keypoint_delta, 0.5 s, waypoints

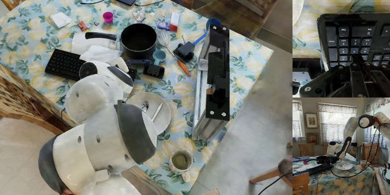R -121 909 573, 19 86 48, -95 3 32, 0. Camera 971, 0 89 45, 100 0 0

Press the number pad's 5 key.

R501510501505502495496503497
